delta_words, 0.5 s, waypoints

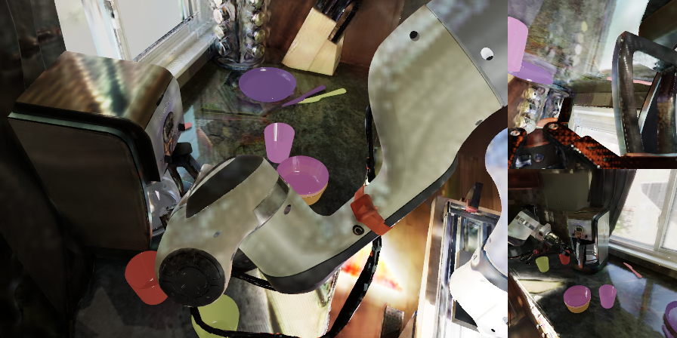R -92 540 479, -8 56 83, -94 23 -25, 88. Camera 684, 0 70 71, 100 0 0

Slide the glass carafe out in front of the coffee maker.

R left 3 down 17 away 23 ccw 1 close 46
